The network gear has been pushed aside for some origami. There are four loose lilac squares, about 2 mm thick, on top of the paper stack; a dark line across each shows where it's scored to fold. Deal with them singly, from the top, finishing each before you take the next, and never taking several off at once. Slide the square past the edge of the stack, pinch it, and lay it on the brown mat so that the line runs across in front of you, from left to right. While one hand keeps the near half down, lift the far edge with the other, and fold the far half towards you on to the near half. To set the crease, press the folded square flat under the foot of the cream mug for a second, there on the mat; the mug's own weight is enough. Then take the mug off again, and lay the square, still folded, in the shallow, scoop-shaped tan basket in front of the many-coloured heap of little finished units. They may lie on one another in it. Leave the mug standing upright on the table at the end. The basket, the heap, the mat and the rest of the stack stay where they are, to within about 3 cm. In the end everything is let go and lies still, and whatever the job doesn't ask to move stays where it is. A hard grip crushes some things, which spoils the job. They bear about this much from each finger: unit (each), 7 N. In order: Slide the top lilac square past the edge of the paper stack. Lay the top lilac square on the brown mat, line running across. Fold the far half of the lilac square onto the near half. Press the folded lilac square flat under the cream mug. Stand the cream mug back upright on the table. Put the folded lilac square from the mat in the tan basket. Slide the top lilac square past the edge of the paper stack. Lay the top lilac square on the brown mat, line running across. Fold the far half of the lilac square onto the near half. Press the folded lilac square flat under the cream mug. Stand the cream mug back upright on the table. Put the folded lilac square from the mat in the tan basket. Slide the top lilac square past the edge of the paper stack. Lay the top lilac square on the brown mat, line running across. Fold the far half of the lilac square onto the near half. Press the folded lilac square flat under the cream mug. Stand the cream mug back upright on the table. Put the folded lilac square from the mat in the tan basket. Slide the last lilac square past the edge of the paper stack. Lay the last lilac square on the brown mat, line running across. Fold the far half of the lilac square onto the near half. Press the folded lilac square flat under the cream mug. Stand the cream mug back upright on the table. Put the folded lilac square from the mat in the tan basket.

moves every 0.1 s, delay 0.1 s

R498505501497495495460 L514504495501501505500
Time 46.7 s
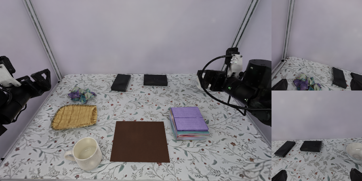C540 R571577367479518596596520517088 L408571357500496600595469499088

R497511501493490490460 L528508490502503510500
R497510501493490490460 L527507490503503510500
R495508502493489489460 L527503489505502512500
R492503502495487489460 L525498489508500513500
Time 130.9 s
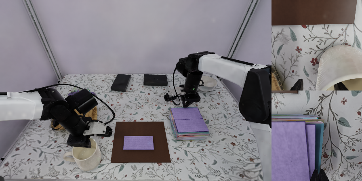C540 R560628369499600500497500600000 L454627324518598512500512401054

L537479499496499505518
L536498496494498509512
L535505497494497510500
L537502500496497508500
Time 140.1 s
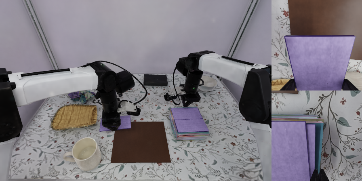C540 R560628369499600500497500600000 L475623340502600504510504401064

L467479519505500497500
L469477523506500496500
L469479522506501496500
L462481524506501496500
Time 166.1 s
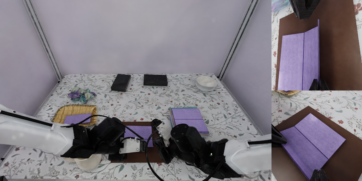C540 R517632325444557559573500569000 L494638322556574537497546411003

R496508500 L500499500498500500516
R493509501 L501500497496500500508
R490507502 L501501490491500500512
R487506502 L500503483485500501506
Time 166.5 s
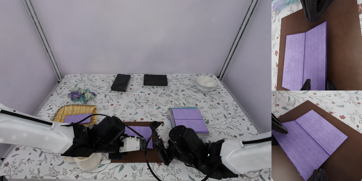C540 R517637325445560558573499569000 L494638323556574537499545411021

R486505503502500503500 L498502479478501502500
R485504504502500503500 L497499478473501502500
R488502504503501504500 L495490485474501502500
R490500505503501505500 L493483490475501502500
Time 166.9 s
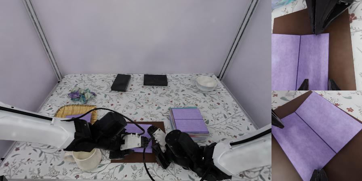C540 R516642324446562557571499570000 L495636321557578525500531405026

R492500504503502504500 L493481501475502502500
R496503503502502503500 L494481510473502501500
R498502501 L495488520472503501500
R500503500 L495500522470504502500
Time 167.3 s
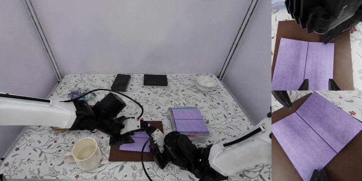C540 R513643325443558558571500570000 L496628328559580512504512401026

R501503499 L493508508475506503500
R502503499 L494507505475507502500
R502503499 L496502504476508501500
R502503499 L500498506479507500500
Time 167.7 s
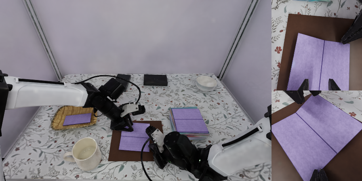C540 R513643325443558558572500570000 L495629339558581496506491401026

R502503499 L497500507480506500500
R502503499 L494503499480506500500
R502503499 L496503496481506500500
R502502499 L497503495483505499500
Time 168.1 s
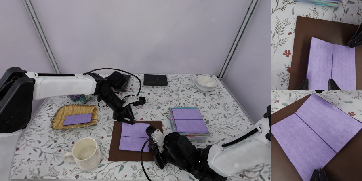C540 R513643325443557559572500569000 L496629348559579484504477403026

R502502499 L496501490486505500500
R502502499 L497500489488505499500
R502502499 L498499489489505499500
R501502499 L499500491489504499500
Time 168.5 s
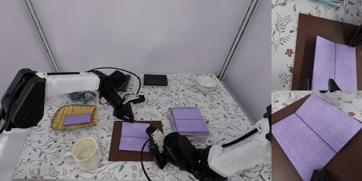C540 R513643325443557559573500569000 L495631350559577477503469405026

R501502499 L498502493489503499500
R501502499 L498503493489503499500
R501502499 L498502492489503499500
R501502499 L499500490491504499500
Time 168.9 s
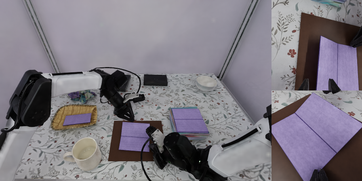C540 R513643325444557559573500569000 L495632353559576474503465406026

R502502499 L498498487492504499500
R501502499 L498496486493503498500
L498496486494503498500
L499496487494503498500
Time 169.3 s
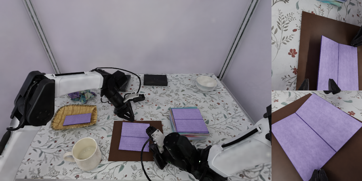C540 R513643325444558559573500569000 L495633353559576471503463407026

L499496487494503498500
L499497488495502499500
L499498491496502499500
L499499494
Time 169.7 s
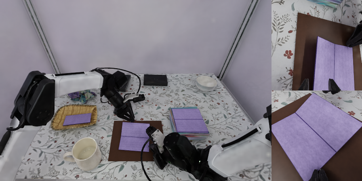C540 R513643325444558559573500569000 L496632351560573468500460408026

L499500496
L499501498
hold
hold
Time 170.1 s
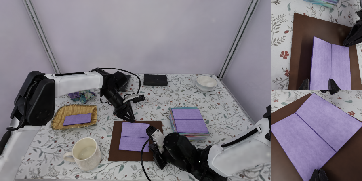C540 R513643325444558559573500569000 L496632350560572466499458409026

hold
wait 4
R498491501501500502500 L498502503498500500500
R496480503504500505500 L497505505496501500500
R490478506503500504500 L496507507493502499500
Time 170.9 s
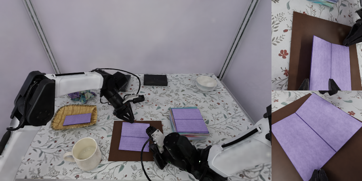C540 R513643325444558559573500569000 L495632350560572465499458409026

R484476510501500502500 L496508510492502499500
R480477513 L495508509491502499500
R478479514501500502500 L495506506491503499500
R481484512503500505500 L496502503492503498500
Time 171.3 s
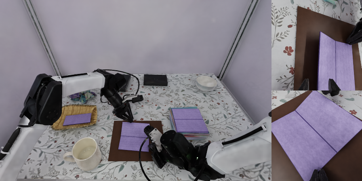C540 R513643325447562557573498569000 L494635353559570460498452412026

R483488511504500506500 L497501501493502498500
R485490510505500507500 L496500499494502499500
R487492509505500507500 L498499499496501499500
R489495507504500506500
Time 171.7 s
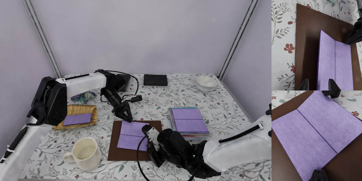C540 R511643326447562557573498569000 L493636354559567455495448415026

R491497506503500506500
R494499503503500505500
R497501501502500504500
R499501500502500503500
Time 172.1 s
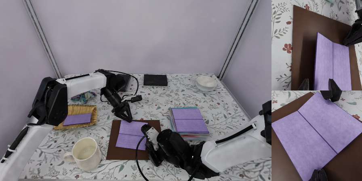C540 R510643327445560559573499569000 L493636353559566454495447416026

hold
hold
hold
hold
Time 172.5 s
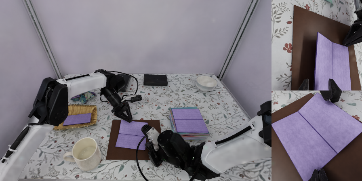C540 R510643327445559559573499569000 L493636354560566454495446416026

hold
hold
hold
hold
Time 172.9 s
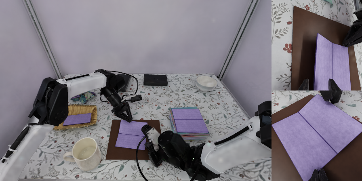C540 R509643327444557560573500569000 L493636354560566454495446416026

hold
R501503500 L502500500
R502505500 L502499500
R504507498499500498500 L503499500
R507508497498500497500 L504499499
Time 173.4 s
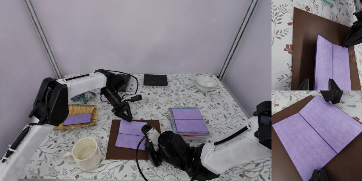C540 R509643327443557560573500569000 L493636354560566454495446416026

R510508495498500497500 L504499498
R512508494498500496500 L505499497
R514508493498500496500 L505499496
R516507493497500496500 L505499496
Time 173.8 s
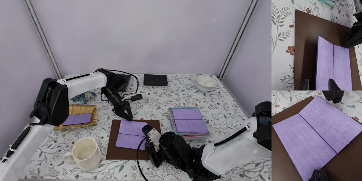C540 R510643327443555560573500569000 L493635355560566455494447415026

R517507492497500495500 L505499496
R518507491497501495500 L506499496
R517507492497501495500 L507499496
R517506493497501495500 L507499495
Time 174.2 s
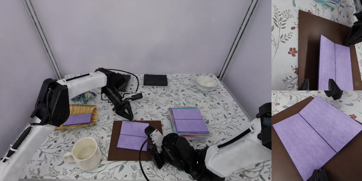C540 R512643326443555560573500569000 L494635356561566456494448415026

R515506494497501495500 L506500493
R514505495497501495500 L505500492
R512504496497501496500 L505500493
R511503497498501496500 L504500493
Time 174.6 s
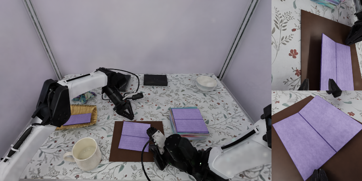C540 R514643325443556560573500569000 L495634356561566456494448415026

R510503497498501497500 L504500494
R509502498498501497500 L503500494
R506490500500501500500 L502500496
R504480501502501503500
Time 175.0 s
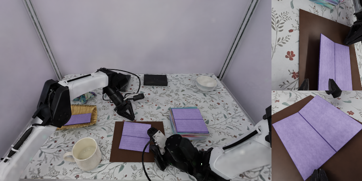C540 R514643324443556560573500569000 L496634354560566455495447416026

R503479501502501503500
R500479503502501504500
R496478506503501505500
R490472509505501507500
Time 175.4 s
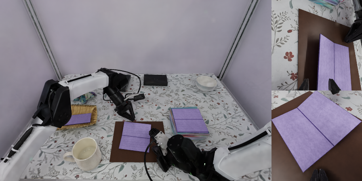C540 R517643323445559559573499569000 L496634354560566454495446416026

R486467511506500509500
R483463513506500510500
R481460515507500511500
R479458516507500511500
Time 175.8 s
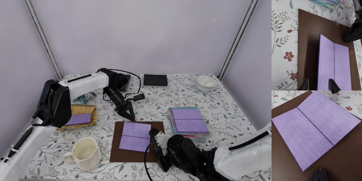C540 R517643323445559559573499569000 L496634354560566454495446416026

R478456516508500512500
R477454517509500513500
R477453517509500514500
R477452517509500514500
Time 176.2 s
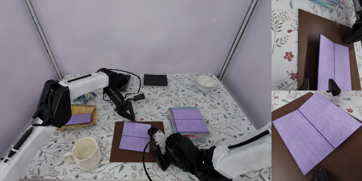C540 R515642323445559559573499569000 L496634354560566454495446416026

R478452517509500514500
R479454516509500514500
R481456514508500513500
R482457514508501513500
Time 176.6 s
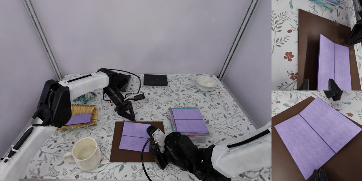C540 R514641324444558559573499569000 L496634354560566454495446416026

R482457514508501513500
R482457514508501513500
R484460513508501512500
R489471509506501509500
R495486505503500505500
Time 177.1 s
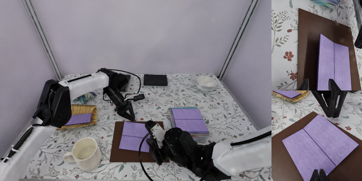C540 R510632326439550562572502569000 L496635354560566454495446416026

R500497502
R501502501
R501503500
R501503500
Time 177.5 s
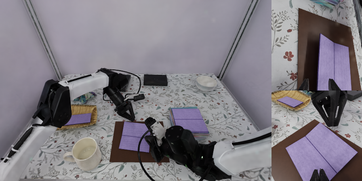C540 R509629327438547563572503569000 L496635354560566454495446416026

R501503500
R501503500
R501503500
R502503500
R501503500
R501503500
R501503499
R501503499
R502512499498500497500 L499502501499500498500
R503521498497500494500 L498504503498500496500
R503521498497500494500 L499504503498500496500
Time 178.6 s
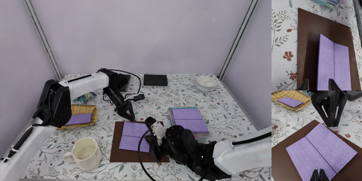C540 R509630327438547563572504569000 L496635353560565454495445417026

R504525498497501494500 L500503505499500494500
R504522498497501494500 L498506506499500494500
R504522498497501494500 L497508507500500494500
R504519498497500495500 L498507509501500493500
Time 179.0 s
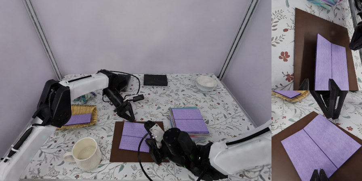C540 R510636327440552561572502569000 L496635353562562451494442419026

R504517498498500495500 L500506509501500493500
R503516498498500496500 L501505509502500493500
R503515498498500496500 L501506508502500494500
R504515498498500496500 L500507507502500496500
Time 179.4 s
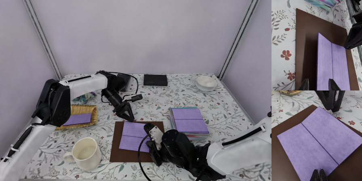C540 R510639326442555560572501569000 L495636353564559451492441419026

R503514498498500496500 L500505507502500496500
R503512498498500497500 L501504507503501497500
R503511498499500497500 L500504507502501497500
R502508499 L500505507502500497500
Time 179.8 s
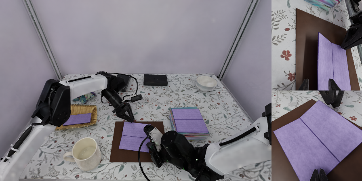C540 R511642326443557560572500569000 L495636353565558451491441420026

R502507499 L500504507502500498500
R502506499 L501502505
R502506499 L501501503
R502505499 L502501501
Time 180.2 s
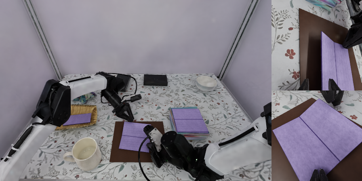C540 R511642326443557559572500569000 L494637355566557451491442419026

R501504499 L502499501
R502504499 L502498501
R502504499 L501498500
R502504499
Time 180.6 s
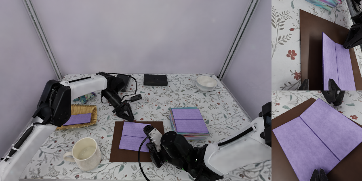C540 R511642326443557559572500569000 L495637355566557452490443418026

R502504498
R502504498
R503504499
R503504499
R503504499
R503504499
R503504499
R502503500 L499504494497500501500
R500503500500500500500 L498508490494500501500
R500503500 L497509487492500501500
